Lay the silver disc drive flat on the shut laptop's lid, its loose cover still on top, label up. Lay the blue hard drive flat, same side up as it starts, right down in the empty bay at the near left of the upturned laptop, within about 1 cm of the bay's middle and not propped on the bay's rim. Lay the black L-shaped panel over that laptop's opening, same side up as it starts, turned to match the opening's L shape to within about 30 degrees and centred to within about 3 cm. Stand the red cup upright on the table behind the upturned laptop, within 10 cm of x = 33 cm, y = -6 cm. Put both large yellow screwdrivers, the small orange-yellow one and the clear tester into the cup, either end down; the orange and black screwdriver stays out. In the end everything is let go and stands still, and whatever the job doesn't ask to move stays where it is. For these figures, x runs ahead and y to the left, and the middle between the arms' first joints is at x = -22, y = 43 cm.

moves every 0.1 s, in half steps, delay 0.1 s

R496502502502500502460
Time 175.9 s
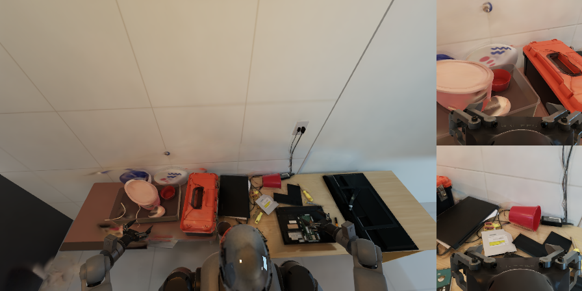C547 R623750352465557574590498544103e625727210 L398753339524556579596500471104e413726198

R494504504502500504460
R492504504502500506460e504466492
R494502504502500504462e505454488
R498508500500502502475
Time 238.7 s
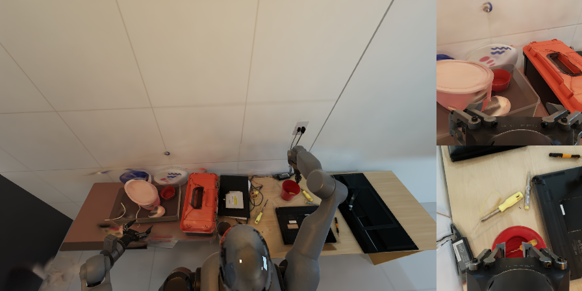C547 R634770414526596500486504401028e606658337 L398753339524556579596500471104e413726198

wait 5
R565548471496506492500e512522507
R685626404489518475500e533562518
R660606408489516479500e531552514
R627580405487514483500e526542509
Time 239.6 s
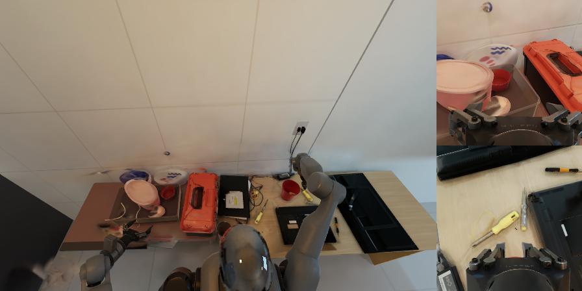C547 R654784404535594494480502402028e608663338 L398753339524556579596500471104e413726198

R557526473499504490500e508518504
R535518472496504496500
hold
R500498504
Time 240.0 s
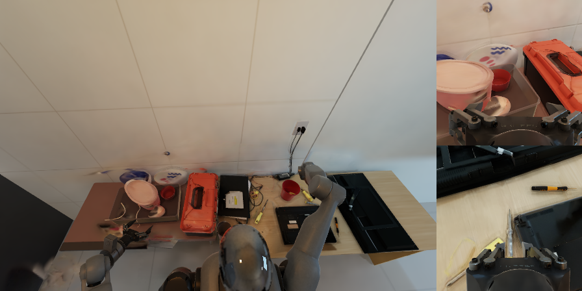C547 R665791397540591490476500403028e611668339 L398753339524556579596500471104e413726198

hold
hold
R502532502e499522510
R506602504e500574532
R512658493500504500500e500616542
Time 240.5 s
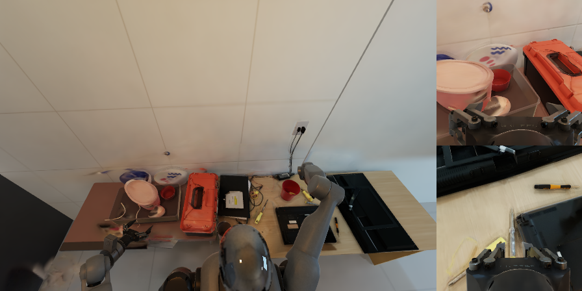C547 R665796398540591491476501403028e611671341 L398753339524556579596500471104e413726198

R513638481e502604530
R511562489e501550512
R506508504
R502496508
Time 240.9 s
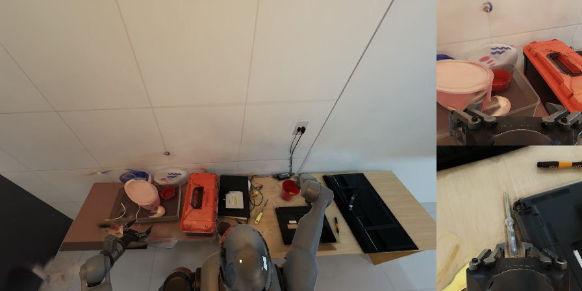C547 R666817396540591489474500403028e610687346 L398753339524556579596500471104e413726198

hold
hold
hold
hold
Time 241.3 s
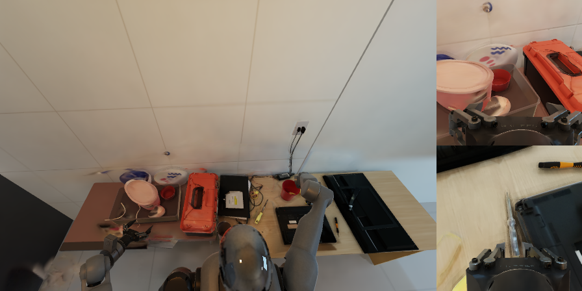C547 R667816396540591490474500403028e610685346 L398753339524556579596500471104e413726198

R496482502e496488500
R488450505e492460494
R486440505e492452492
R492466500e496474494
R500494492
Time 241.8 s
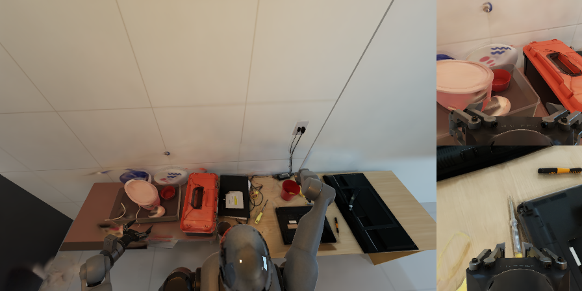C547 R664808398540591491474501403028e609680345 L398753339524556579596500471104e413726198

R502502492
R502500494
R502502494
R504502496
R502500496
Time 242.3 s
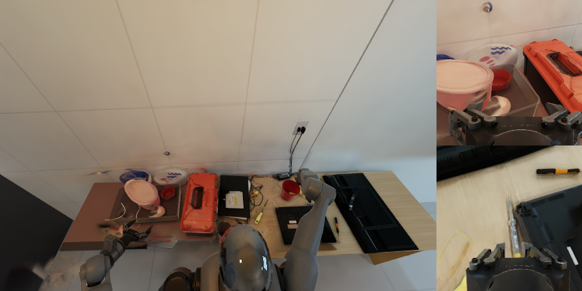C547 R664808397540591490474501403028e609679345 L398753339524556579596500471104e413726198

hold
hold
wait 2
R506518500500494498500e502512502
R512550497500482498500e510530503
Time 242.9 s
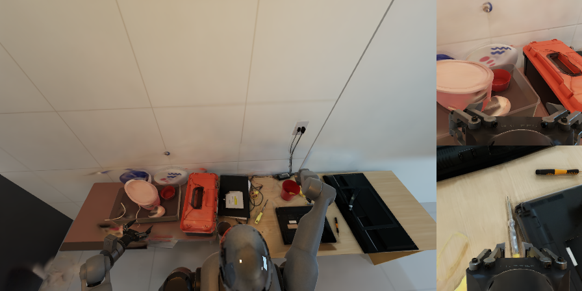C547 R665808397541591491476501403028e610681345 L398753339524556579596500471104e413726198

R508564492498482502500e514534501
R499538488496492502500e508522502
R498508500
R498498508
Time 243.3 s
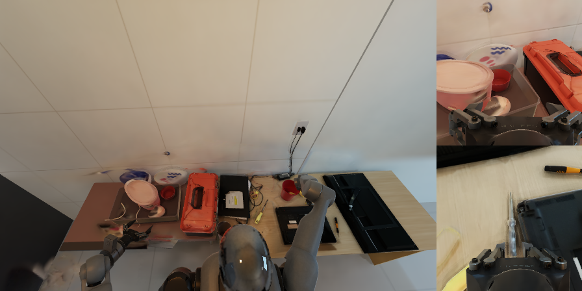C547 R667817395541591493484499401028e611684345 L398753339524556579596500471104e413726198

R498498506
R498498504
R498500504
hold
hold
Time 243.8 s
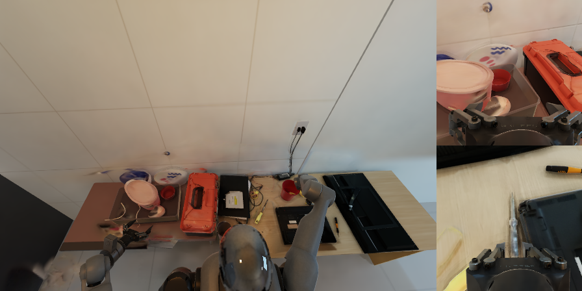C547 R667816396541591493484500401028e611684345 L398753339524556579596500471104e413726198

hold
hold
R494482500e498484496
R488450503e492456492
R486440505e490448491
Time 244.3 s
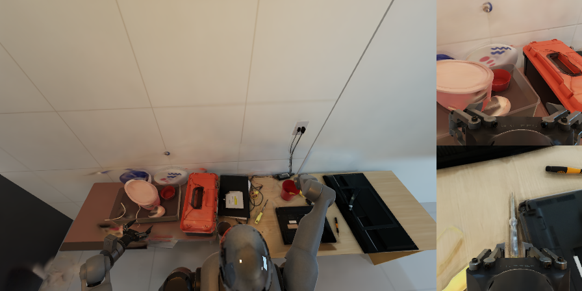C547 R666812396541591493484499401028e611682345 L398753339524556579596500471104e413726198

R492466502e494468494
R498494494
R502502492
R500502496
